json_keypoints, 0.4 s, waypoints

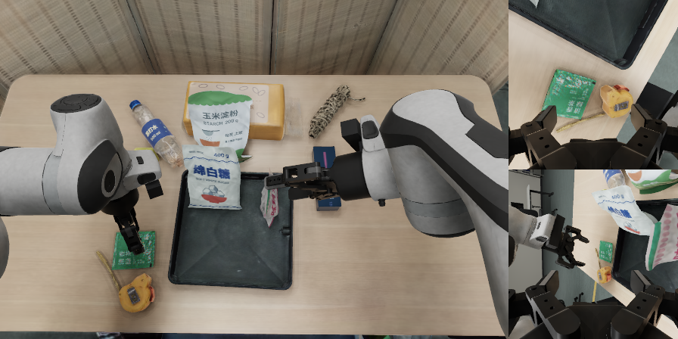R 442 -38 270, -4 86 -51, 12 -50 -86, 85. L 375 256 128, -37 -4 -93, -81 -48 34, 85. Camera 216 -9 884, 39 3 -92, 7 -100 0
{"right": {"points": [446.2, -141.4, 331.4, 435.6, -12.0, 315.0, 447.8, -64.6, 225.4]}, "left": {"points": [419.0, 261.4, 239.9, 332.5, 231.1, 146.4, 417.0, 281.4, 110.5]}}

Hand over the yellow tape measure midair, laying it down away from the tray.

{"right": {"points": [436.8, -158.9, 286.1, 421.6, -37.7, 333.4, 439.1, -40.6, 229.9]}, "left": {"points": [299.0, 260.9, 226.3, 234.7, 226.2, 117.6, 313.1, 293.2, 100.3]}}
